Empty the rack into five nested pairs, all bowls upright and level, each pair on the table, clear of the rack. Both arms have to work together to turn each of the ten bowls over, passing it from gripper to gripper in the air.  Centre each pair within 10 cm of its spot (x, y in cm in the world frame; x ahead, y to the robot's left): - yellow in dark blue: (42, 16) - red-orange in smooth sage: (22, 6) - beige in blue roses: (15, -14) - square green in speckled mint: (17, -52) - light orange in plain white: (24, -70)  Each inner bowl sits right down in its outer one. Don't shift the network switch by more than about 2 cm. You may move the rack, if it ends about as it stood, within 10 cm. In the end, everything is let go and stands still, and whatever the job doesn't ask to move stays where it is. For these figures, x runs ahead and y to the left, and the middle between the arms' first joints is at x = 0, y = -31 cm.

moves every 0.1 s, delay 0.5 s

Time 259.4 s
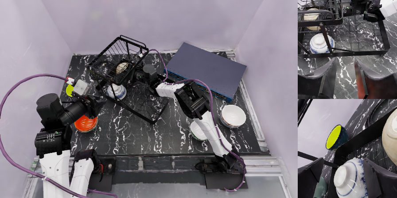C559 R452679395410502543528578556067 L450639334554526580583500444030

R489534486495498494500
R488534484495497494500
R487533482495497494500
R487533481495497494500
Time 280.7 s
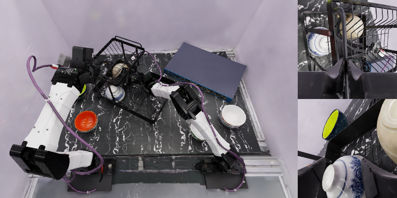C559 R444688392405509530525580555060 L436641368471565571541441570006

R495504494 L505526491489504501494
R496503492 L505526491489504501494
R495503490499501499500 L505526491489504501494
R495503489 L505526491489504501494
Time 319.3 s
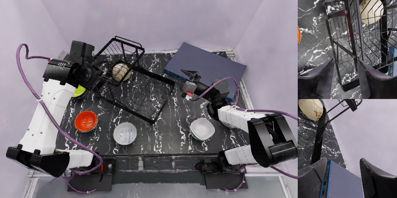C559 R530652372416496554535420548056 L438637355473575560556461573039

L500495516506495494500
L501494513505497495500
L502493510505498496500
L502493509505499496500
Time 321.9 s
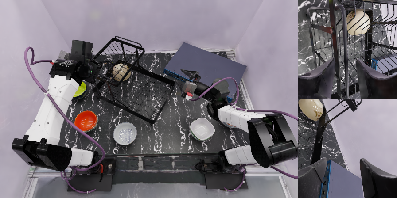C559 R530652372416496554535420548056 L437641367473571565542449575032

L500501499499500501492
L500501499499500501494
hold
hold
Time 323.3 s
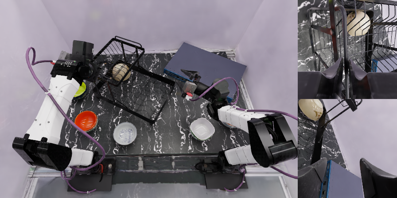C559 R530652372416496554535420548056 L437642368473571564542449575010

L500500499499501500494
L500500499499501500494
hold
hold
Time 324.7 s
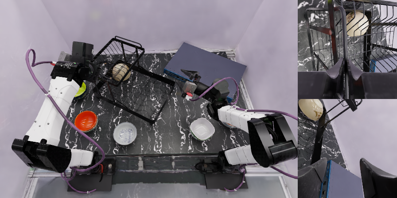C559 R530652372416496554535420548056 L437642368473570566542447574006

L539512499496514499494
L539512499495512499494
L539512498495511499494
L538512498495510499494
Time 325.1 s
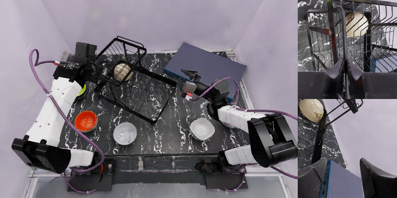C559 R530652372416496554535420548056 L439642368473569567545447572006

L532512497495509499494
L525512496494508499494
L519512496494507499494
L517512496494507499494
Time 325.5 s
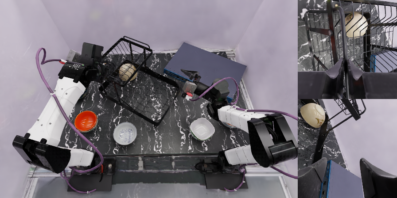C559 R530652372416496554535420548056 L445642369476568570549446569006

L517512496494507499494
L513514496494504499494
L509515495494501499494
L505517495494499499494
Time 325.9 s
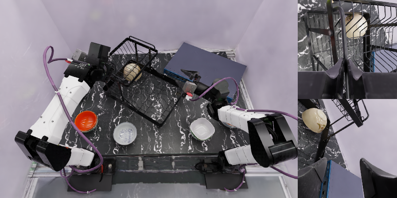C559 R530652372416496554535420548056 L450642369477567570550446568006

L502518495494497499494
L499519495494496499494
L499520495494496499494
L500522495494498500495
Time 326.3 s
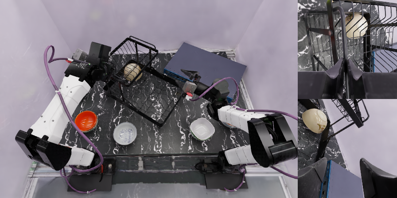C559 R530652372416496554535420548056 L451642369477567570550446568006

L501524495494499500495
L501524495494499501495
L501524495493499501495
L500524495493500501495
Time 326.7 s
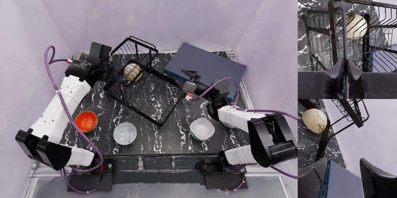C559 R530652372416496554535420548056 L451642369477567570548445569006

L501524495492500501495
L501524495492500501495
L501524495492500502495
L501524495492500502495
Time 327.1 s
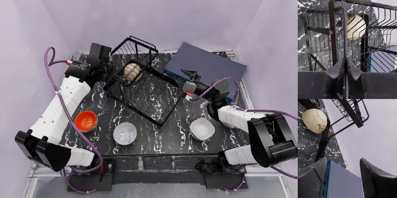C559 R530652372416496554535420548056 L451642369476567571546444569006

L501524495492500501495
R492505504500499499495 L501524495492500501495
R483511507500499498495 L501524495492500502495
R472518512500499496500 L501524495492500502495
R464521518501500495500 L501524495492500501495
R469513520503502496500 L500524495492500501495
R471510522505503496500 L501524495492500501495
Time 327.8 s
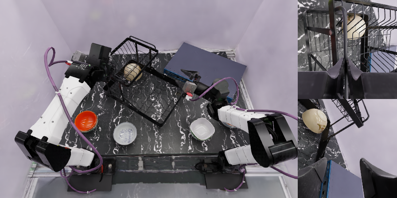C559 R530652372416496554535420548056 L451642369476567571546443569006

R470510523505504496500 L501524495492500502495
R467511524505503496500 L500523495492500502495
R464515523505503496500 L501524495492500502495
R464516522505504496500 L501524495492500501495
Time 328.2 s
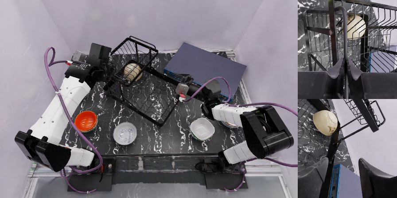C559 R522660373414502550530421554052 L451642369476567571546443569006

R465515522506504496500 L500524495492500501495
R464515521506504496500 L501524495492500501495
R464514522506504496500 L500524495492500502495
R465514521506504496500 L500524495492500502495
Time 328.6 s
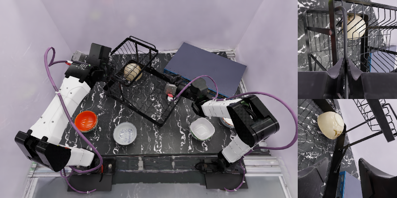C559 R512666377413506550525420554052 L451642369476567571546443569006

R467514520505504497500 L501524495492500502495
R473513518504503497500 L501524495492500501495
R478512516504503497500 L501524495492500501495
R482510514504503498500 L501524495492500501495
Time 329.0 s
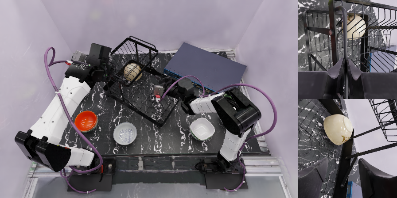C559 R500674380414511550521419554052 L451642369476567571546443569006

R486508512503503498500 L501524495492500502495
R488508510502502498500 L501524495492500502495
R489506510502502498500 L501524495492500502495
R490505510502502498500 L501524495492500501495
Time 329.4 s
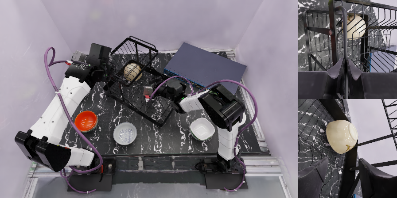C559 R490679384414512550519417552052 L451642369476567571546443569006

R489507509502502498500 L501524495492500501495
R489509508502502498500 L501524495492500502495
R489510508502502498500 L501524495492500502495
R491508508 L501524495492500501495
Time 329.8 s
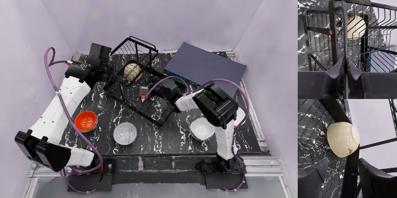C559 R486681386415512551519416551052 L451642369476567571546443569006

R494505507 L501524495492500501495
R496503506 L501524495492500501495
R496502505 L501524495492500502495
R496502505 L501524495492500502495
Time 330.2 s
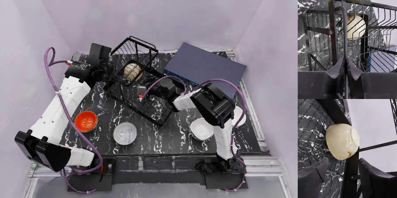C559 R484682387415512552518415550052 L451642369476567571546443569006

R496502505 L500524495492500502495
R497503504 L501524495492500501495
R499503502 L501524495492500501495
R500502501 L501524495492500501495
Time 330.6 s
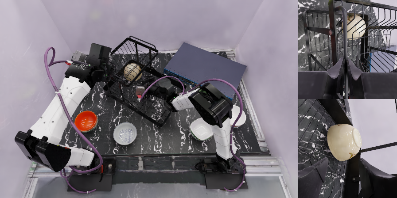C559 R483683388416513552518415550052 L451642369476567571546443569006

L501524495492500502495
L500524495492500502495
L500524495492500501495
L501524495492500501495
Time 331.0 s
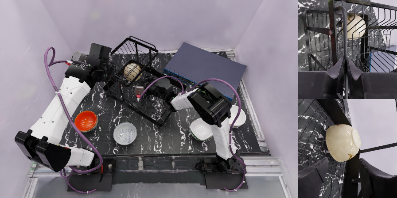C559 R482683389416513553518415549052 L451642369476567571546443569006

L501524495492500501495
R496504504 L500524495492500502495
R492508508 L500524495492500502495
R488511510 L500524495492500502495
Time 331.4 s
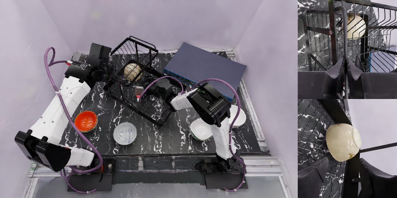C559 R482684389417513554518414548052 L451642369476567571546443569006

R487513510 L501524495492500501495
R487509508500499501500 L501524495492500501495
R487506509501499502500 L501524495492500502495
R488503508501500503500 L501524495492500502495
R488502508502500504500 L501524495492500501495
R488499507502500505500 L501524495492500501495
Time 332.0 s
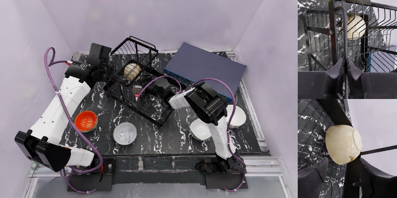C559 R479686392416512554518414548052 L451642369476567571546443569006

R488495507503500506500 L501524495492500502495
R489492508503500507500 L501524495492500502495
R489490509504500508500 L501524495492500501495
R488489509504501509500 L501524495492500501495
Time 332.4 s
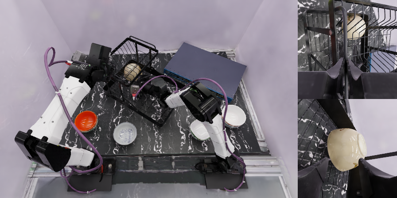C559 R475689395416512553518414548052 L451642369476567571546443569006

R488490508504501509500 L501524495492500502495
R488490507504500509500 L501523495492500502495
R489489507504500509500 L501524495492500501495
R493489506503500508500 L501524495492500501495
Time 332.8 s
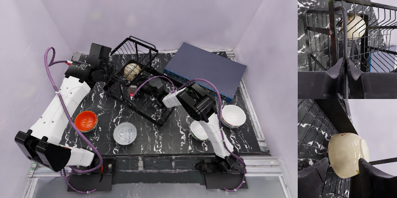C559 R471690397416509553520413546052 L451642369476567571546443569006

R495489505503500508500 L501524495492500501495
R495490505502500507500 L500524495492500502495
R494490505502501507500 L500524495492500502495
R493491504502500506500 L501524495492500502495
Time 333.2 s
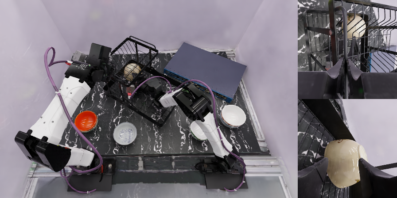C559 R467690400415503553524413543052 L451642369476567571546443569006

R493491504502500506500 L501524495492500501495
R495492503501500505500 L501524495492500501495
R497493502501500504500 L501524495492500501495
R500494501500501504500 L500524495492500502495
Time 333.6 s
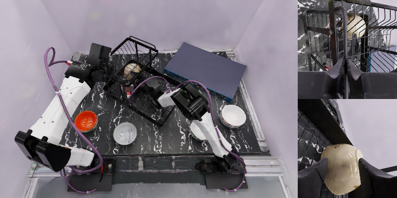C559 R465689402415498553527413541052 L451642369476567571546443569006

R500494501500501504500 L500524495492500502495
R500495500500500504500 L501524495492500502495
R500495500500500503500 L501524495492500501495
R500496500 L501524495492500501495
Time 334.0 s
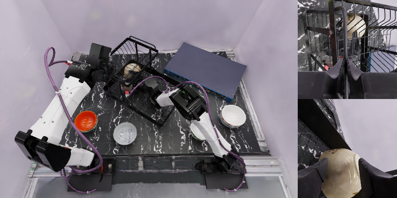C559 R463688403415495553529413539052 L451642369476567571546443569006

R500496500 L501524495492500501495
R500497500 L501524495492500502495
L501524495492500502495
L501524495492500501495
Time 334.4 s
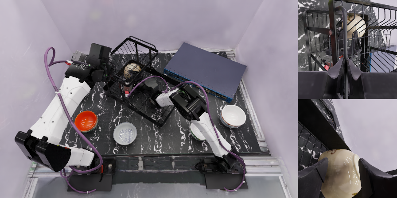C559 R463688403416495553530413539052 L451642369476567571546443569006

L500524495492500501495
L501524495492500501495
R497501503500500501500 L501524495492500502495
R494502506501500502500 L500523495492500502495
